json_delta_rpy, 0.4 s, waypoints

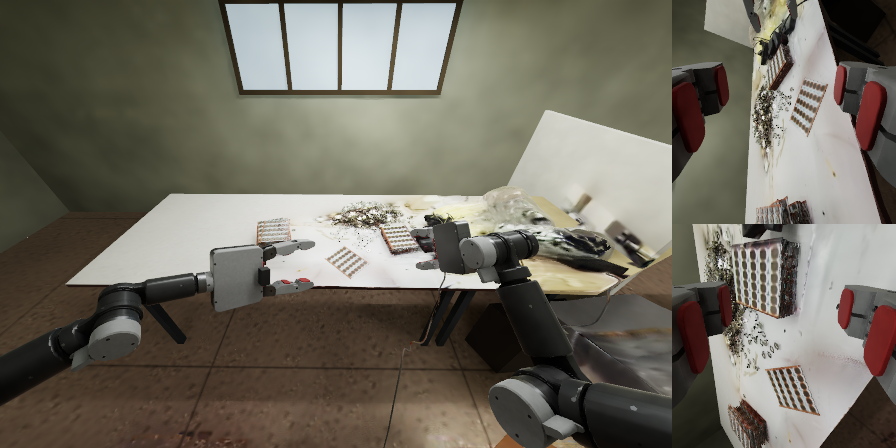R 701 -314 115, 70 13 -70, -69 -10 -71, 105. L 551 78 200, 52 -78 -34, -46 7 -88, 106. Base. Camera 77 -1 713, 79 0 -61, 0 -100 0

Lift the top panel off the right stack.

{"right": {"position": {"x": 0.0, "y": 0.1, "z": 0.1}, "rotation": {"roll": 0.0, "pitch": -0.1, "yaw": 0.2}, "grip": 1.00}, "left": {"position": {"x": 0.5, "y": 0.1, "z": 0.2}}, "base": {"forward": 19.5, "left": 5.3, "turn_left": -0.1}}
